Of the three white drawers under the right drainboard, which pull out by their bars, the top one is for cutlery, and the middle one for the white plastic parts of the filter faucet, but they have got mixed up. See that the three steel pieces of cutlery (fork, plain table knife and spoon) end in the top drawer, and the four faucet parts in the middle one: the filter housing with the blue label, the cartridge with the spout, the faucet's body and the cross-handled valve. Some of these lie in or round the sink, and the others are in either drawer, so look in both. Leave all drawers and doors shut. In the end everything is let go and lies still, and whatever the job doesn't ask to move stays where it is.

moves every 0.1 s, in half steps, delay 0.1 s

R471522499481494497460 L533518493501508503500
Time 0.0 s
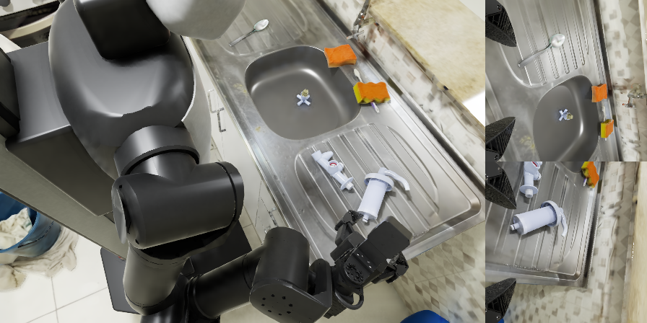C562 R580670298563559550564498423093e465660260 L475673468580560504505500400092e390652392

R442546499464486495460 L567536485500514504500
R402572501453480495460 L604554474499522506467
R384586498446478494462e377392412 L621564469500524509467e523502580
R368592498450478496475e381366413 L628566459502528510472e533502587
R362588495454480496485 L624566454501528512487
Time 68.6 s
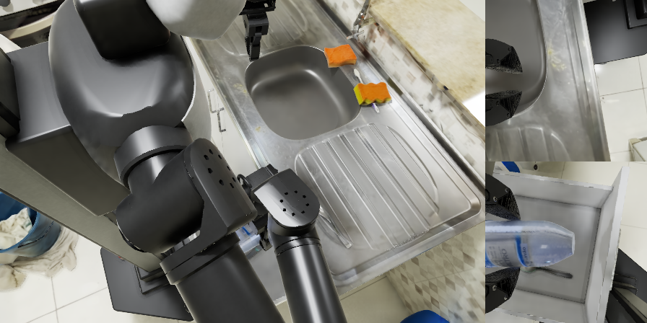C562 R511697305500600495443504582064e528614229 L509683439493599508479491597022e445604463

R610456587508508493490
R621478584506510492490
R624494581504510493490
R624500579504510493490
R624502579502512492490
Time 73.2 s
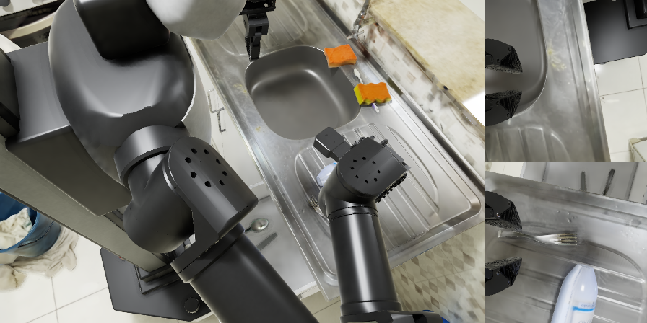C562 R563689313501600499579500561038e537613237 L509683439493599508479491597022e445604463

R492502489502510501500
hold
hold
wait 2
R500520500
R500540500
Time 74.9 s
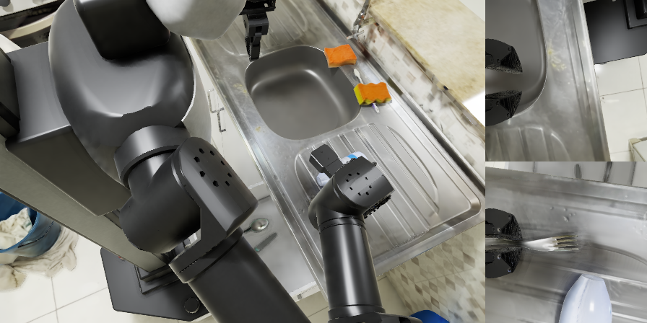C562 R562703311500600500582500557009e535617237 L509683439493599508479491597022e445604463

hold
hold
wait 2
R492474498499498502491
R487446495497494501491
R456446481497482501491
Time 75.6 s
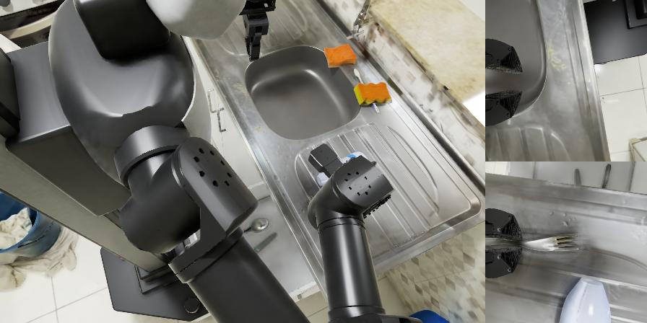C562 R559701310499600499582502557009e534616236 L509683439493599508479491597022e445604463

R425460470495472502491
R391476454490464506491
R375484450492458507491
R371502445493452510491
R371516444493448510491
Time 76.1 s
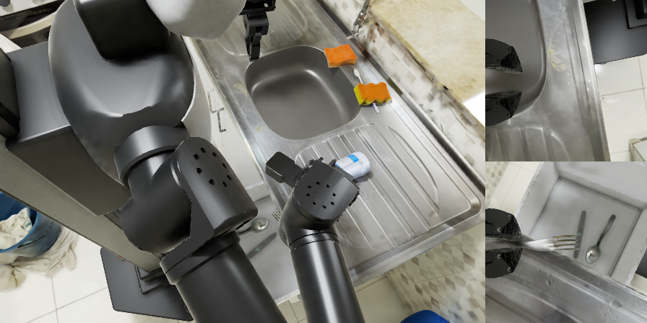C562 R536693301496600493560508579009e528608227 L509683439493599508479491597022e445604463

R394550449495446506491
R412580456498444508491
R447612463501444507491
R479632471504444502491
R503640477505446498491
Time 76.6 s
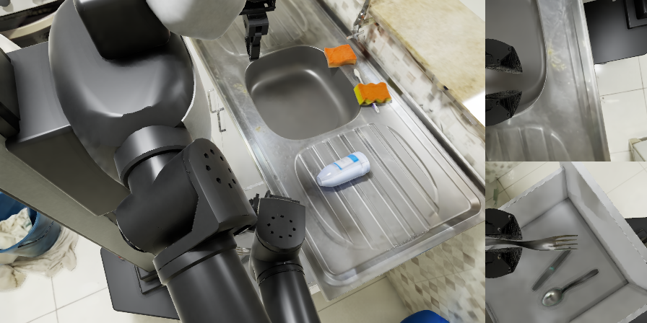C562 R515712292496600491511509599009e521607222 L509683439493599508479491597022e445604463

R513640480507448499491
R524634481507452499491e501560523
R527630483508452497491e499562529
R526606489508468497491
R519582490503482499491
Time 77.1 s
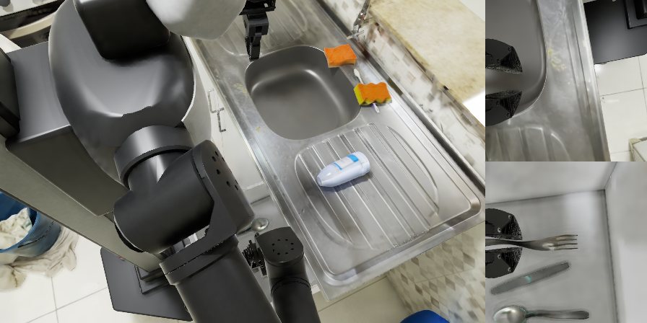C562 R518746288499600499466500594009e522621228 L509683439493599508479491597022e445604463

R510562494500492500491
R505548498
R503524499
R503508499
R505502498
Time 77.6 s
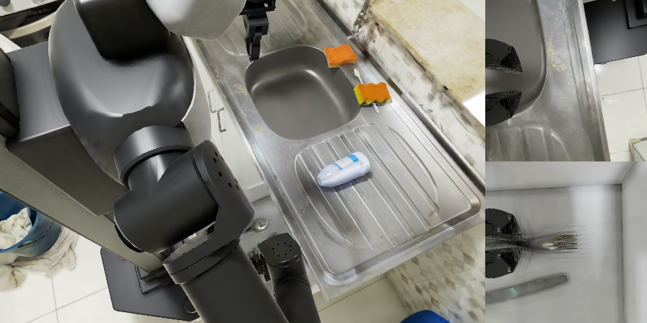C562 R520758288499600500460500592009e523628233 L509683439493599508479491597022e445604463

R504500500
R504500500
R504500500
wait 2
R502500501501498498514
R502500501501498498514
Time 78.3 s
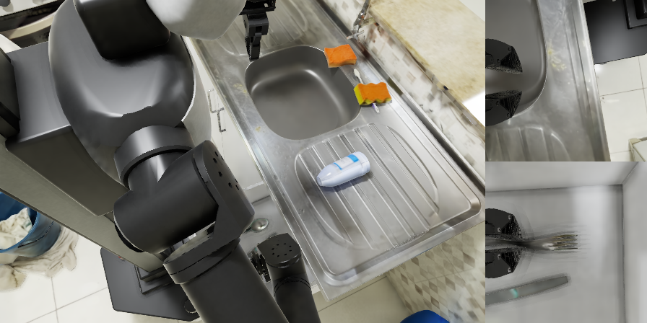C562 R520758287499600500460500592010e523628233 L509683439493599508479491597022e445604463

R499498502500500500511
R500500500500500500505
hold
hold
hold
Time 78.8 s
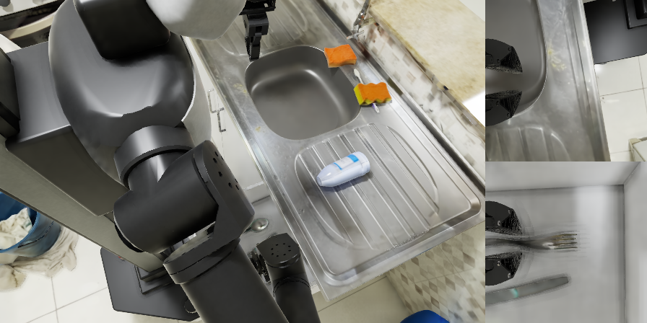C562 R520758288500600500460500592022e523627232 L509683439493599508479491597022e445604463

R494468499501500498500
R487436500500500496500
R454416505505500482478
R425410513510500472478
R386406501510498476486
R386402497510500476500
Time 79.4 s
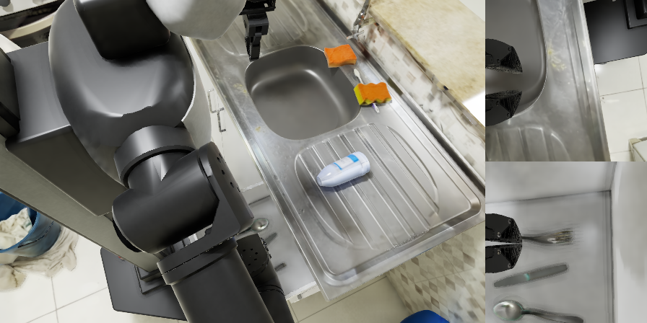C562 R513740289518598504460503592000e517619224 L509683439493599508479491597022e445604463

R389400491510500476500
R388400489511500479500
R387406479512500481500
R383414472512500481500
R387450465511498483500
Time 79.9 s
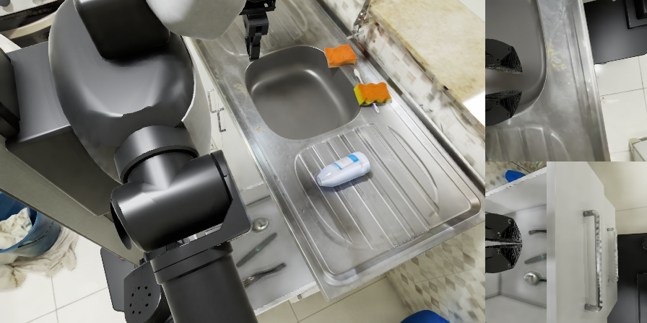C562 R490714287544589515462503592000e505617217 L509683439493599508479491597022e445604463

R394482465510496485500e431536498
R417530468508496484500e428548507
R438566472508498484500
R472586485508496481500
R489592494505496482500
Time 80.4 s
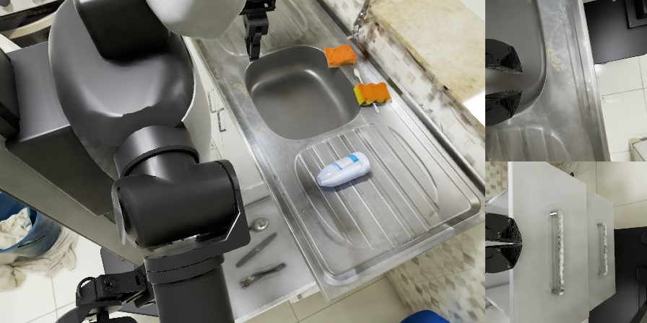C562 R470717280556579525460499592000e490628219 L509683439493599508479491597022e445604463

R512566507504498488500
R524538510501498494500e486512509
R538516513e504496497
R542504515
R559498525
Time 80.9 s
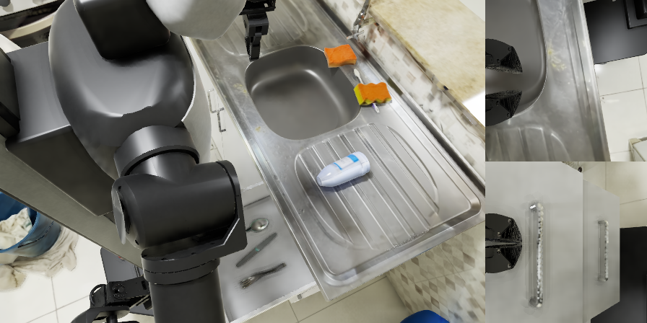C562 R474729282561574528458500591000e486635223 L509683439493599508479491597022e445604463

R579498535
R599496543
R603496545505502496500
R603494545
R601494544
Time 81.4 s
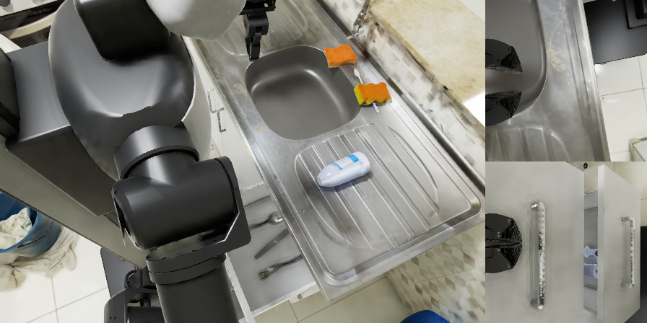C562 R492730290560575528458500591000e495632222 L509683439493599508479491597022e445604463

R601494544
R601494544
R600492546
R602490547
R602490547e522494505
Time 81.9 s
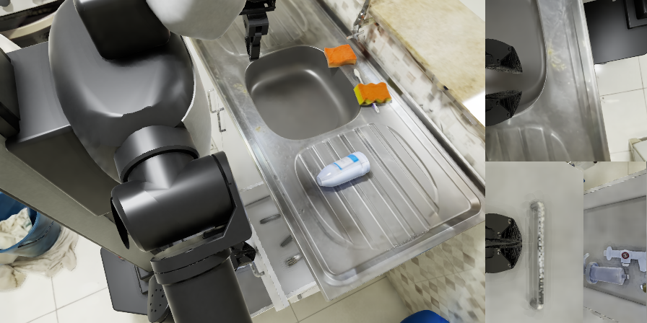C562 R513730299560575527458500591000e504629223 L509683439493599508479491597022e445604463

R603490545e520496506
R592488540
R579488535
R558490526
R543492521
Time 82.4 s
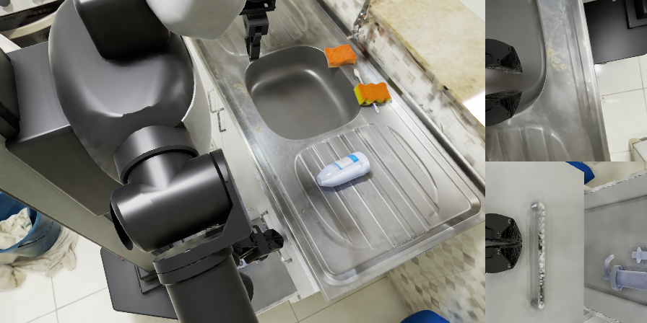C562 R533729308560575528458500591000e510628225 L509683439493599508479491597022e445604463

R532494517
R528496515
R521496511
R514494507
R509496505
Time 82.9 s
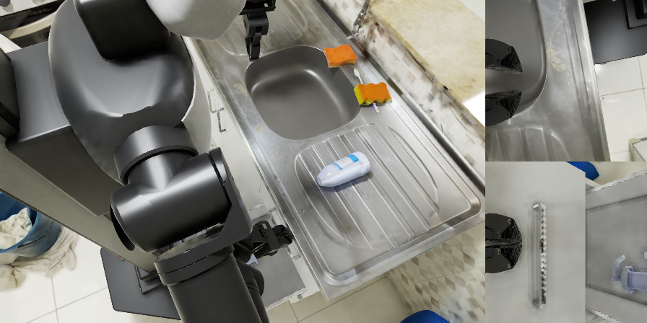C562 R538729310561574528459500591000e511629226 L509683439493599508479491597022e445604463

R507496504
R507496504
R507496504
R507496504
R507498504
R505498503
R505498503
R505498503
R505498503
R505498503
R505498503
R505498503
R505498503
R505498503
R475494491
R447492481
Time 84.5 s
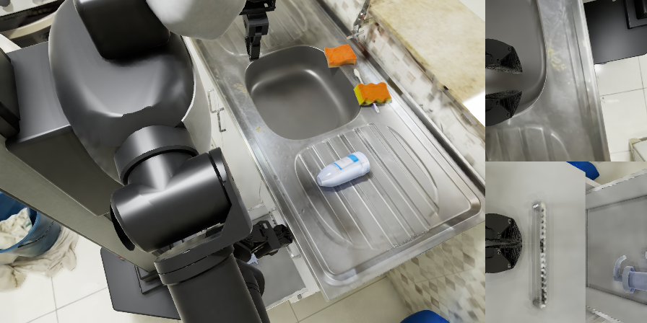C562 R538728310562574528459500591000e511628226 L509683439493599508479491597022e445604463

R430472490494498511500
R430452504488498519500
R454410532489500521540
R461390545489498526540
R498384560492498523540
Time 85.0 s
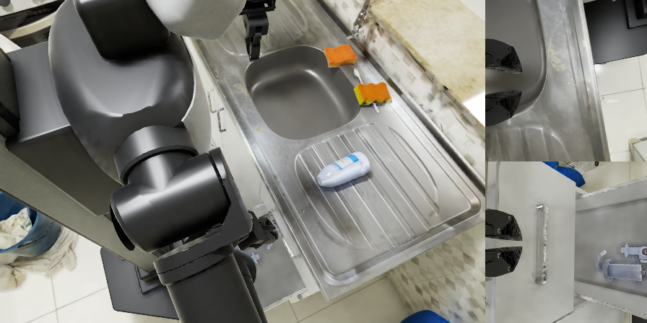C562 R525715312552583521459503591017e513625225 L509683439493599508479491597022e445604463

R525396560492498520540
R569416570494498515540
R599436577497498514536
R622450573496502512522
R627458572496504512510e564514576
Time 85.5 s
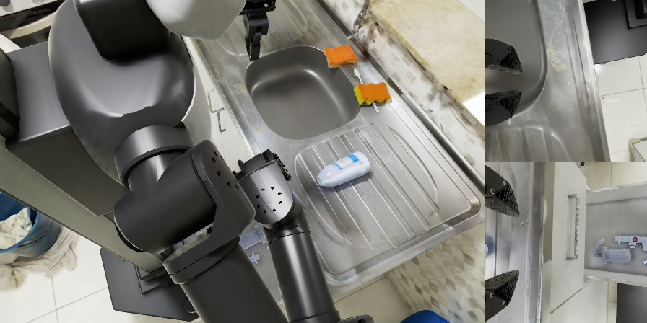C562 R536695327533593514457502590079e528624235 L509683439493599508479491597022e445604463

R623464567495504513500e560510584
R622466564494506515500
R612468557495504513500
R603470554496504512500
R573480536495504509500
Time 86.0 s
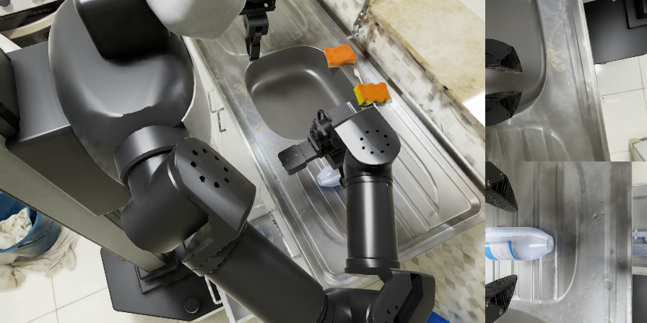C562 R565686343520597509459500591086e543624255 L509683439493599508479491597022e445604463

R547490522496504507500e529470540
R517502507e517476516
R505504498
R495508497
R493508496
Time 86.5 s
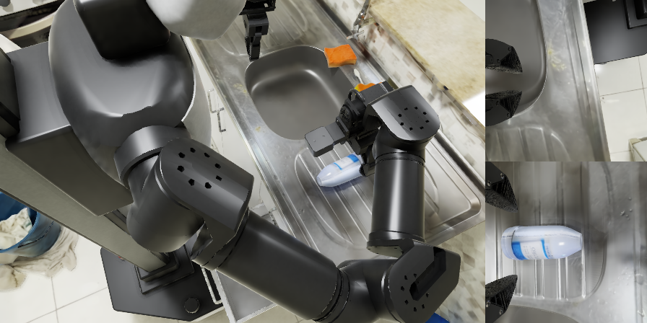C562 R574683348517598508461500592086e549620263 L509683439493599508479491597022e445604463

R493508496
R493508496
R495506497
R496504498
R498504499
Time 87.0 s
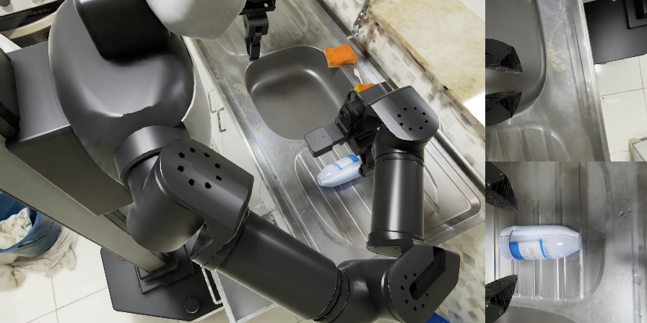C562 R574684348517598507460500592086e549620264 L509683439493599508479491597022e445604463

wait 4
R504526500500498500500
R509550500500496500500
R505564494
R502564496
R499556497
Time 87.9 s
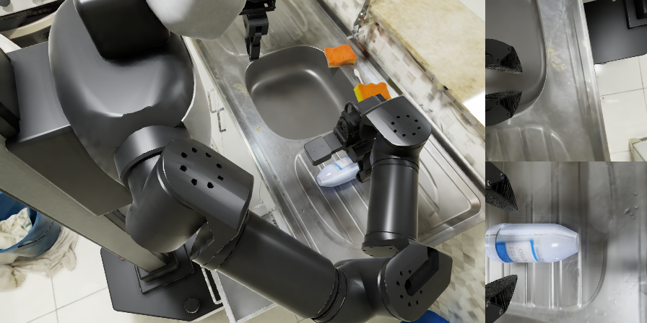C562 R575694348516598508459500591086e548622264 L509683439493599508479491597022e445604463

R499546497
R501524498500500500460
R501508498500500500460
R503500499501500498460
R503500499499500497460
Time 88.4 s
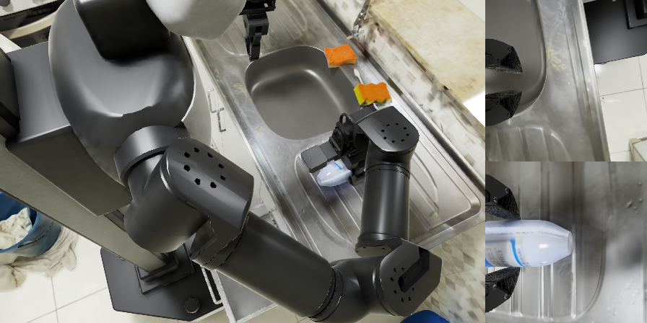C562 R574701348516598508459499591063e547625265 L509683439493599508479491597022e445604463

R504500497498500499460
R504500497498500499460
hold
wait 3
R495472497
R488446493
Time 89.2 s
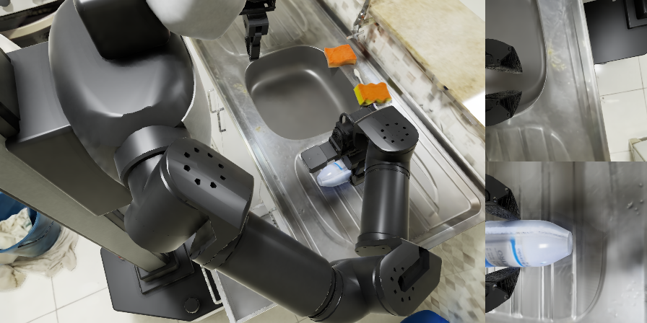C562 R574701347516598507459501591063e546625264 L509683439493599508479491597022e445604463

R453446482503496504490
R423460466502494505490
R392474448498492508490
R379476443498492508490
R373480440498492508490
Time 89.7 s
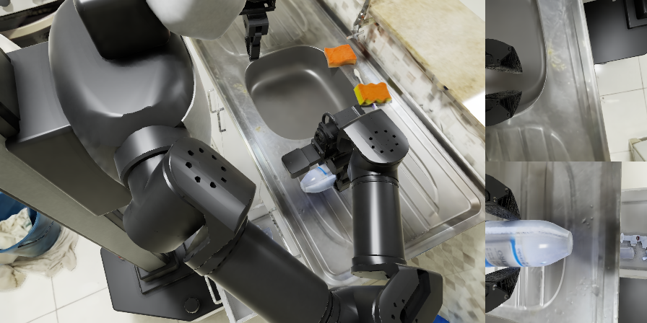C562 R557691338513599505456501590063e543622253 L509683439493599508479491597022e445604463

R372482439497492510490
R371488436497492510490
R372496435497492510490e465474441
R376516430495494509490e463478446
R379530429494494508490
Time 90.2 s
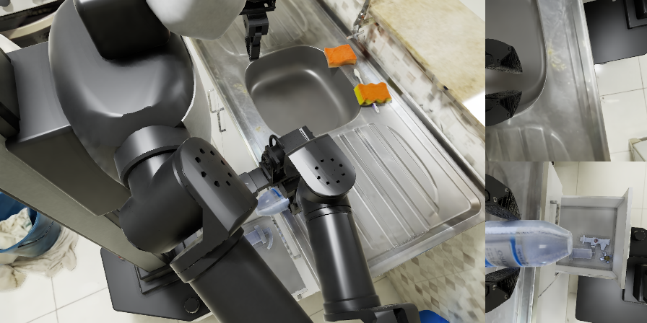C562 R526689321506600503451500587063e534618237 L509683439493599508479491597022e445604463

R397566434493496510490
R415594439494498511490
R447618447495500506490
R469630456495502504490
R489636465496504503490
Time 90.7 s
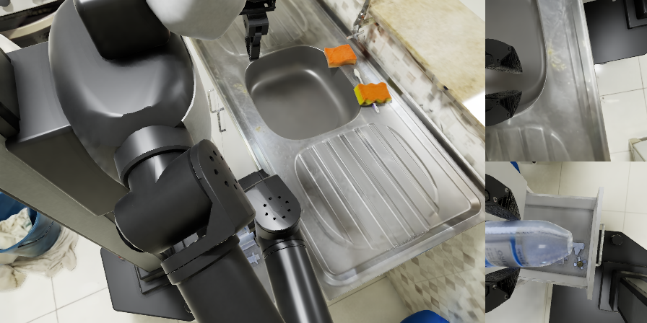C562 R508711307502600499450501586063e525620229 L509683439493599508479491597022e445604463

R501638469497504501490
R511636474499504497490
R518634475500504496490e475552518
R522634475500504496490e473554522
R527634478502506496490
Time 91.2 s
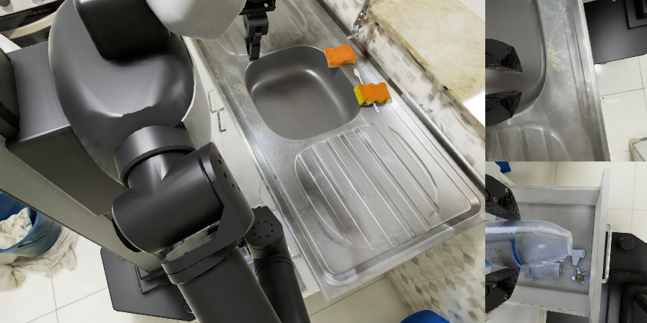C562 R511746301504600500452502588063e520631233 L509683439493599508479491597022e445604463

R535632480503506495490
R537632477504506493490
R536632474504506493490
R537632472504504493490
R542626472505504491490
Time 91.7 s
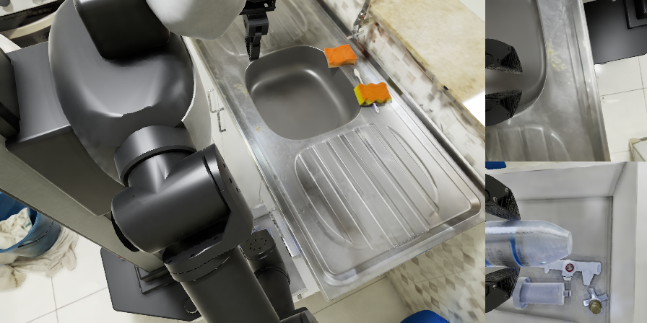C562 R520780296510599505456500590063e515645244 L509683439493599508479491597022e445604463

R541622470505506491490
R529602475501504494490
R517582480
R509560491
R505546496501502498490
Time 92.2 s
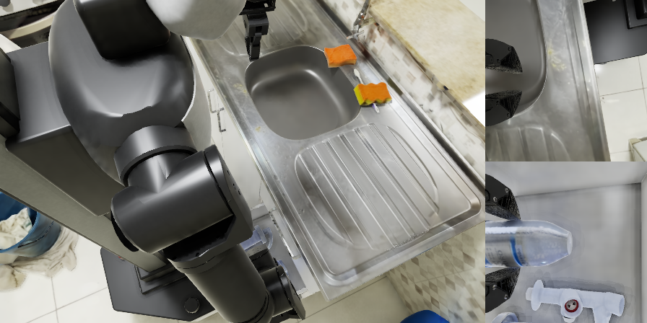C562 R528806292515599507459500591063e508658263 L509683439493599508479491597022e445604463

R504522497
R497506496
hold
hold
hold
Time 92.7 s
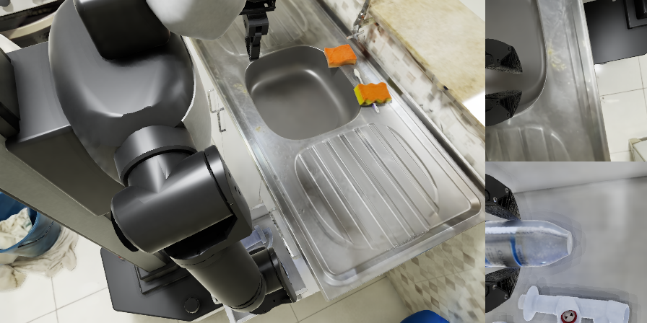C562 R528810291516598508459500591063e505662271 L509683439493599508479491597022e445604463

hold
R500500500500500500514
R500500500500500500514
R500500500500500500512
R500500500500500500505
hold
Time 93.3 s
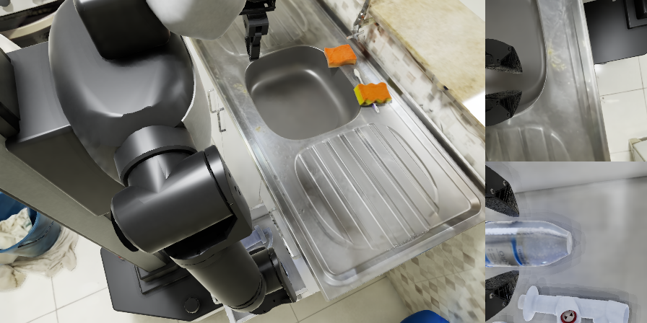C562 R528810291516598508459500591076e505661269 L509683439493599508479491597022e445604463

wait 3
R500466500
R500432500
R495414502
R485410512504500500500
R444420507506500492460
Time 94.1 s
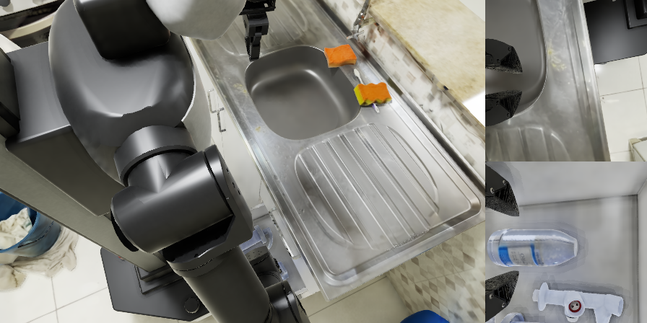C562 R528797290517598507459501591076e509654253 L509683439493599508479491597022e445604463

R411430498507500486460
R369432487507498490460
R367428482506500489460
R368426480506500489463
R365424481507500490474
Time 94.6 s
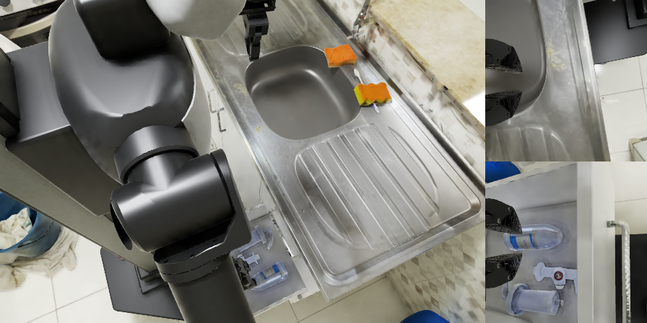C562 R507777288532594512460502591018e502645236 L509683439493599508479491597022e445604463

R369442474506500492490
R371460470505500496500
R391504474
R408542477e429526519
R447562485e437532530
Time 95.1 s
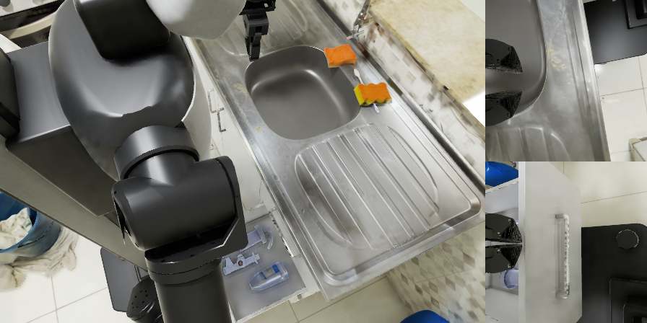C562 R479769283538591516460500592000e488645232 L509683439493599508479491597022e445604463

R471568487
R509546500
R529520509
R552506518
R559502525
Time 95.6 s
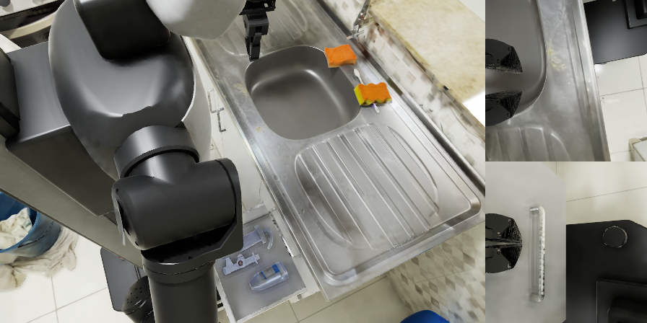C562 R476780283537591516459501591000e481650238 L509683439493599508479491597022e445604463

R577500534
R601498544
R620496552505502496500
R623494554505502494500
R616494550503502495500
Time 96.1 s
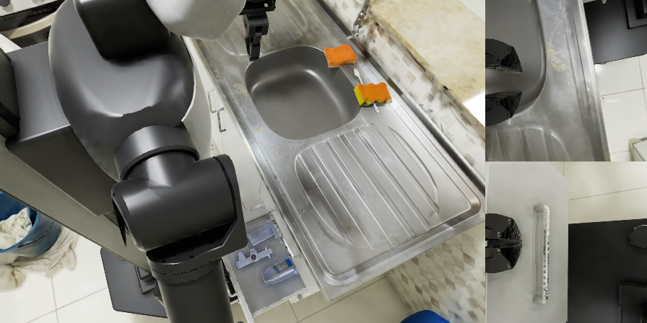C562 R493781291535592516458500591000e491650238 L509683439493599508479491597022e445604463

R608496548
R606494547
R610494549
R612492550
R612492550
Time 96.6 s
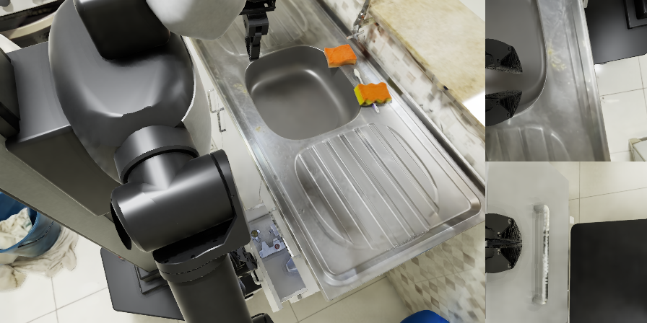C562 R515781300535592516458501591000e501650242 L509683439493599508479491597022e445604463

R601492544
R590492539
R568494529
R550496522
R536496517e503504508
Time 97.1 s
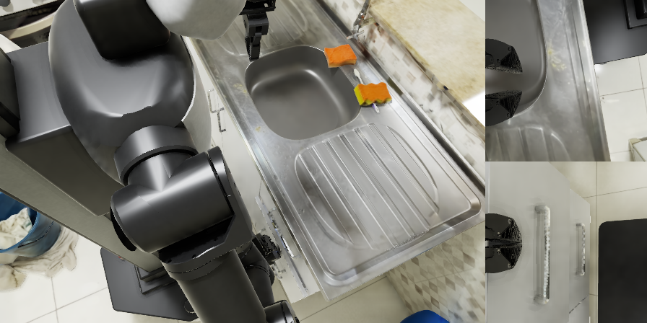C562 R534781309537592516458501591000e508651247 L509683439493599508479491597022e445604463

R531496514e501504507
R524496510
R516496508
R511496506
R509496505
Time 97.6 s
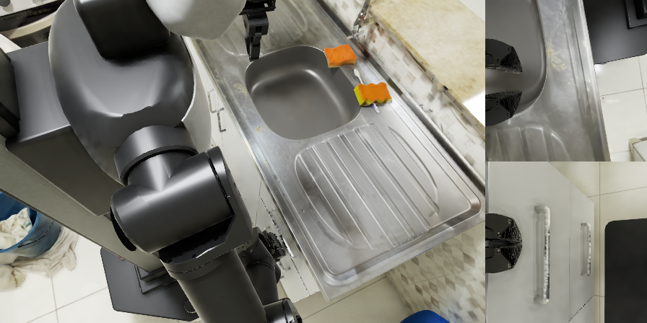C562 R537781310537592516459500591000e509652248 L509683439493599508479491597022e445604463

R511496506
R511496506
R509496505
R507496504
R505498503
R505498503
R505498503
R504498502
R504498502
R504498502
R504498502
R504498502
R504498502
R504498502
R478492491
R451486481
R420474467498498504540
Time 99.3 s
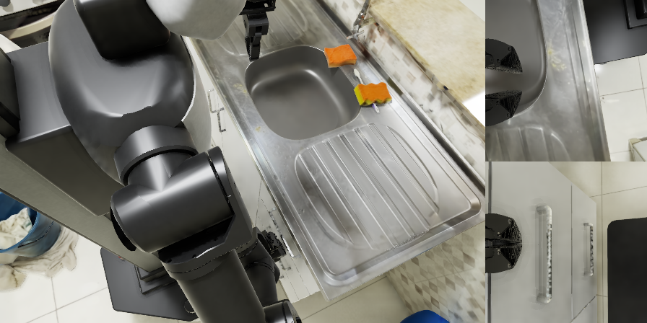C562 R537779310539591517460500592000e508651246 L509683439493599508479491597022e445604463

R396464457497496505540
R400456459497498505540
R407456462497498505523
R430466474499498506512
R443480479497498505505
